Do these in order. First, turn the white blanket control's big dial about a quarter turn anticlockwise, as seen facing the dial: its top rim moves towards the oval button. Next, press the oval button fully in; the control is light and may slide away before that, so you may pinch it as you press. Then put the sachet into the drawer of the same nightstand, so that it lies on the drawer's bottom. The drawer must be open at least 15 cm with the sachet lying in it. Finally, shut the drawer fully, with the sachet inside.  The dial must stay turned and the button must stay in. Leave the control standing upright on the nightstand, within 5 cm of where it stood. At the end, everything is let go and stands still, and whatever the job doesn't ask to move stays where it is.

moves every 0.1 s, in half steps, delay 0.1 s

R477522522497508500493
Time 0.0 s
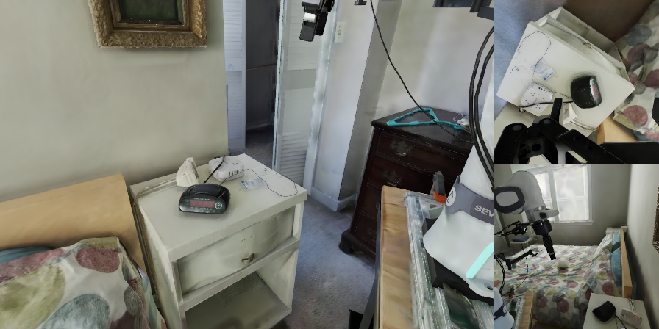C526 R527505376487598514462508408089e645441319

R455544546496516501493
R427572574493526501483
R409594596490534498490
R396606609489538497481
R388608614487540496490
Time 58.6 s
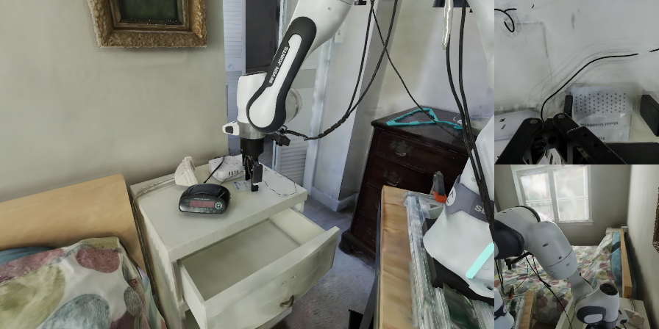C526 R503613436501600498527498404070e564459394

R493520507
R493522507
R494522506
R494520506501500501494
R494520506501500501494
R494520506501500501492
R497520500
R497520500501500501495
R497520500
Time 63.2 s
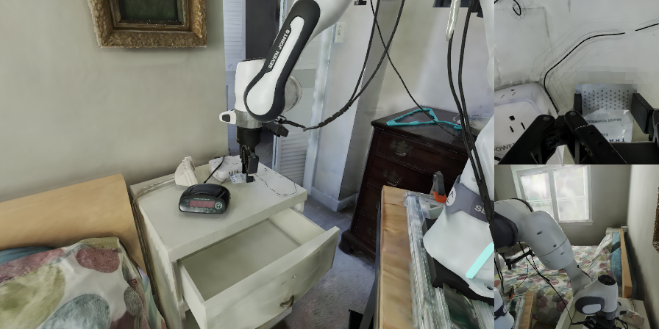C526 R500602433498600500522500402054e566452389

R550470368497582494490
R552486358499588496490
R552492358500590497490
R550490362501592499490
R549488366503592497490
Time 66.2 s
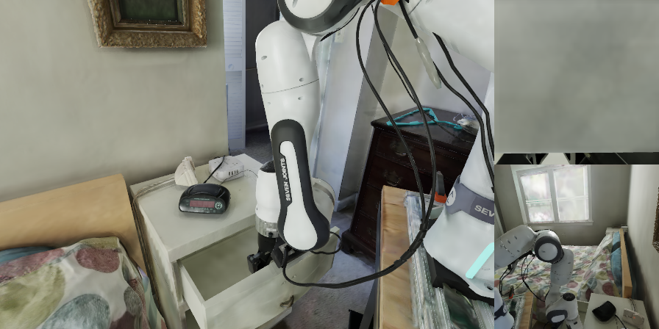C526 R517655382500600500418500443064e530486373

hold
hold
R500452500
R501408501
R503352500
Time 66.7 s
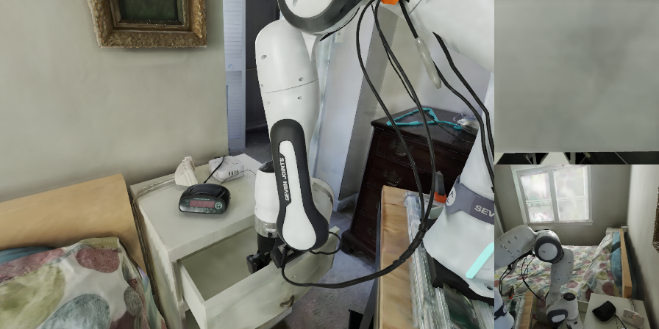C526 R516654381500600500418500443064e531484372

R506306497
R517286486
R529282478
R539316471
R543352470
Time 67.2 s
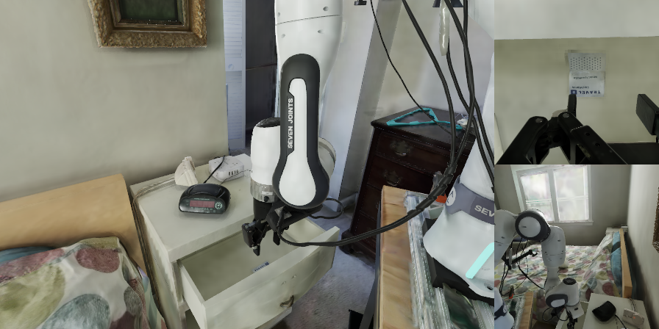C526 R514626382500600500417500444064e541460367

R537404475
R530444482
R521472488
R517486492
R511492495
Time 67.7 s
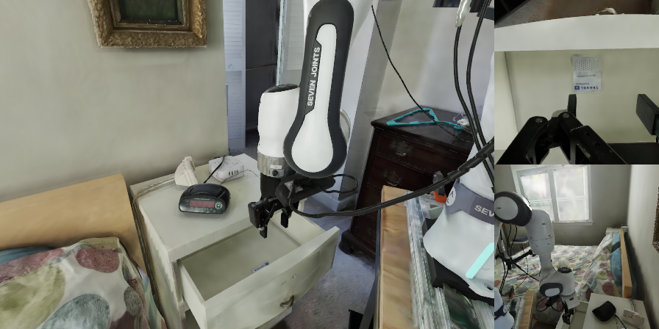C526 R517612379501600500417500444064e553445362

R509492494
R506490497
R504490499
R501492501
R501494501
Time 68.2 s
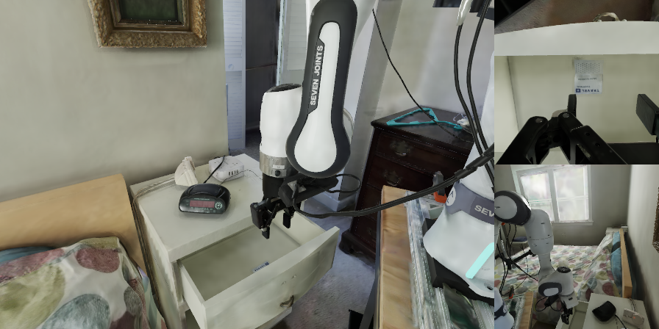C526 R518612378501600499417500444064e553445361

hold
hold
hold
R500504503
R500504503
R500504503
R500504503
R499504501
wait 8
R497502503
R497500503
hold
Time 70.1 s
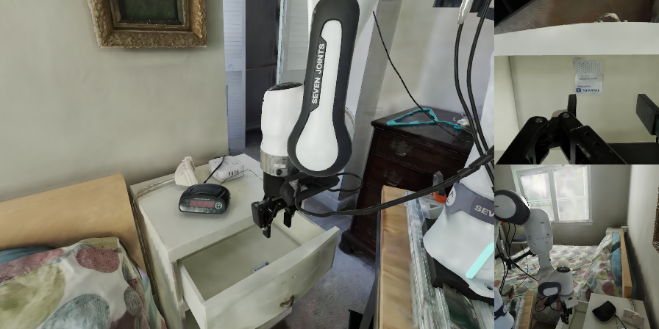C526 R519611378501600500418500443064e554444361

hold
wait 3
R516498459
R533498419
R552498369
R565498337
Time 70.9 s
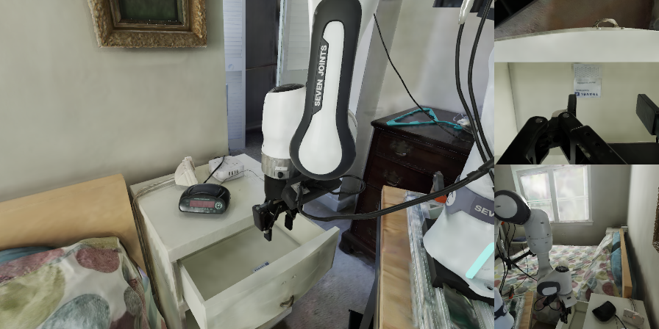C526 R520612374501600500418501442064e552445358

R558530358506504503500
R546560398511504503500
R528592448514504503500
R514614483516506502500
R497598514511506500500
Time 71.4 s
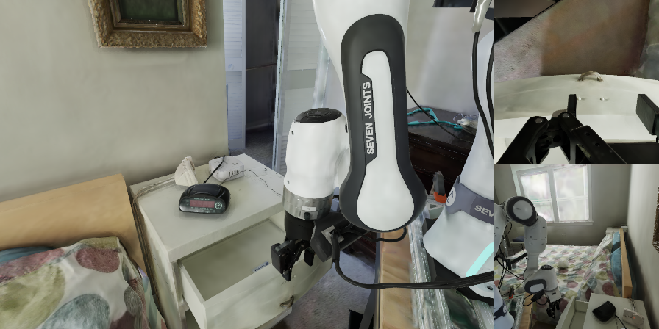C526 R528619352500600504419502442064e544450344

R484574532508506500500
R472544538506504503500
R468520536504504504500
R463506542507502507500
R458500552510500510500
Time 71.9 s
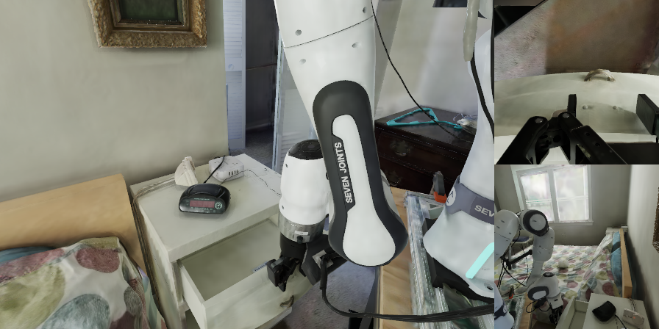C526 R526630357500600510417506444064e533464342

R448500570515500513500
R438500582518500516500
R433500589521500516500
R433500592521500516500
R432500594521500516500
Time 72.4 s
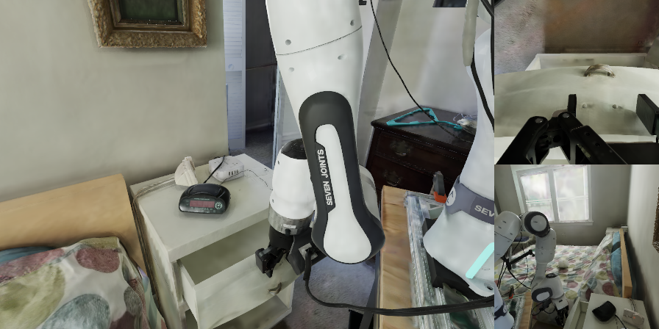C526 R519630368495598518417506444064e531466341

R433502592521500516500
R433502592521502516500
R433502592521502516500
R441502582518500516500
R448502570515500513500
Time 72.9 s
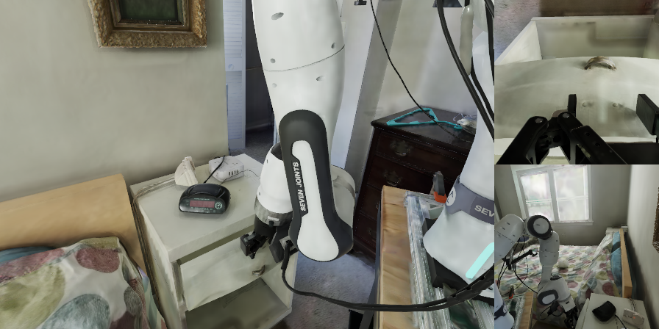C526 R509630383487595529417505445064e528472340

R458500557511500509500e487528498
R465500547507500507500e490520498
R470500540506500506500
R473500535503502506500
R480502525
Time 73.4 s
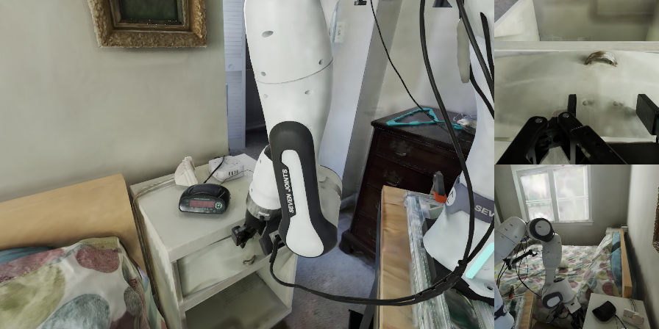C526 R503630392483592534417506444064e526476340

R484502515
R488502511
R488500511
R488500511
R488500511
R488500511
R488500511
R509476480
R529452450
R539408434484502498518
R551370423469500491518
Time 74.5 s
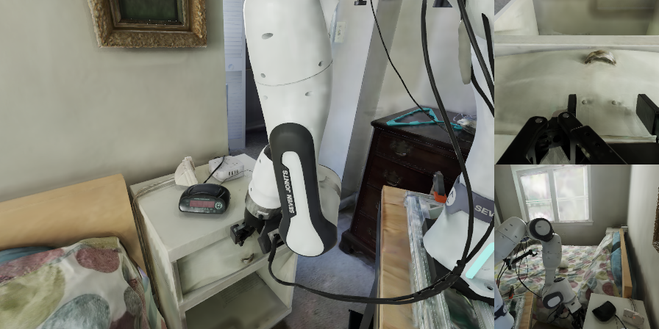C526 R502629391482592535417506444065e528474339

R545360434462500489523
R538364450462502489513
R533396468470500492506
R527432474482498495500
R525466474487498496500
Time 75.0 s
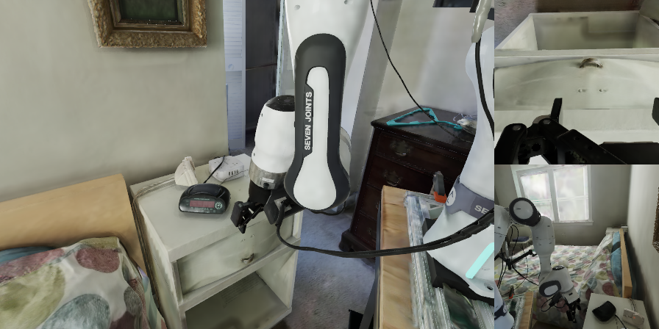C526 R506611385487597522417501445089e541452344

R522486473492498497500
R516496476492498497500
R513496482493498498500
R510494487
R506490494
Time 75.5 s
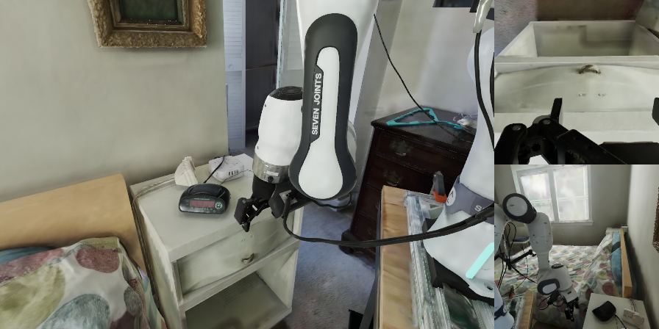C526 R508609382488598518418500443089e546448346

R503490497
R500494497
hold
hold
R499504499
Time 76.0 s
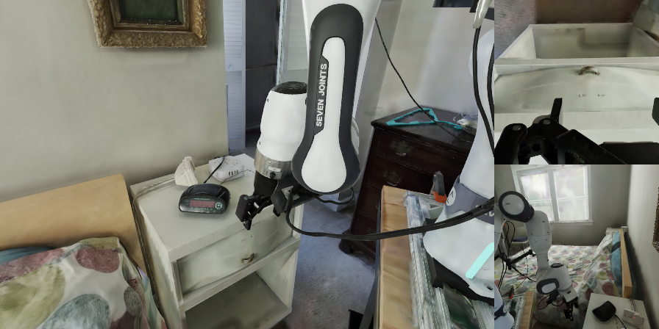C526 R509608381488598517418499443089e548446347

R500504500
R499504501
R499504501
R499504501
R499504501
R499504501
R499504501
R499504501
R499504501
R499504501
hold
R496502501
R496500501
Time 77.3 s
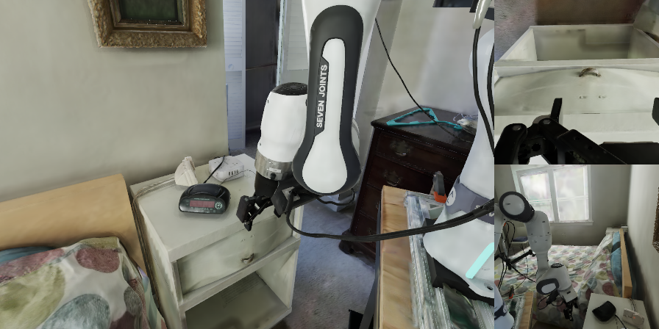C526 R509608381488598517417499444089e547447347

R496500501
hold
hold
hold
hold
hold
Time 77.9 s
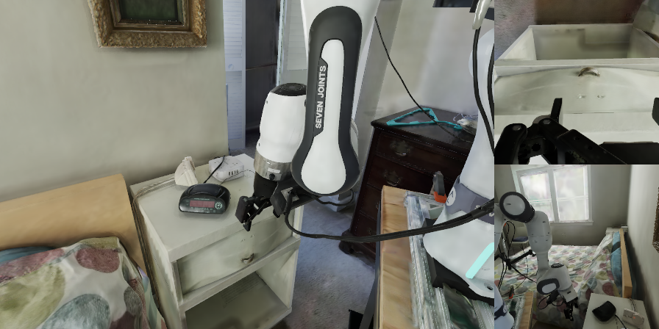C526 R509608381488598517417499444089e547447347

hold
hold
hold
hold
hold
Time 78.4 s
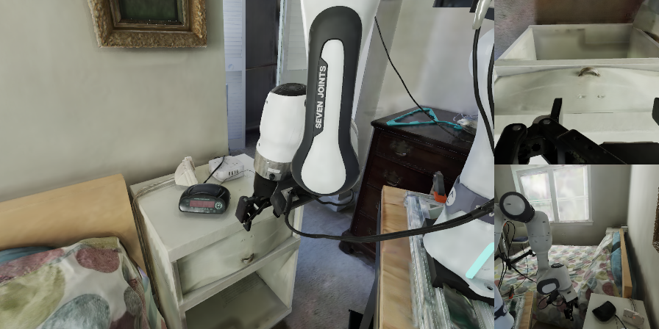C526 R509608381488598517417499444089e547447347

hold
hold
hold
hold
hold
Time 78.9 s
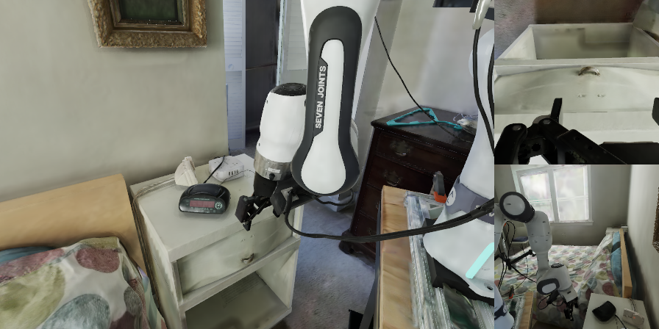C526 R509608381488598517417499444089e547447347

done
